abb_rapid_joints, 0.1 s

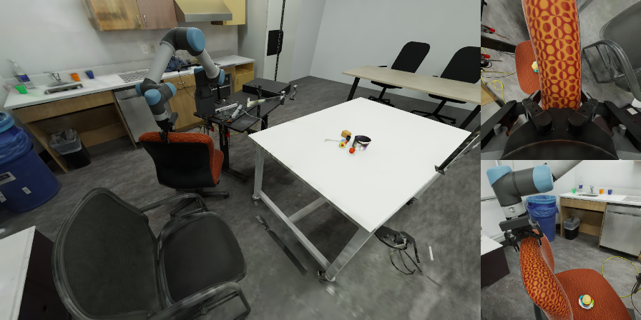R joints -230 -43 77 -114 -93 -105, 537 -450 933, -15 11 -98, 81 -56 -18, 85. Camera 1599 -573 1545, -66 40 -63, 52 86 0
MoveAbsJ [-230.1,-43.1,76.9,-113.6,-92.5,-105.2], vmax, fine, tool0;
g_MoveTo 84.9;

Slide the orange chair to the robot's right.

MoveAbsJ [-224.5,-44.4,79.2,-115.8,-94.4,-116.3], vmax, fine, tool0;
g_MoveTo 85.0;
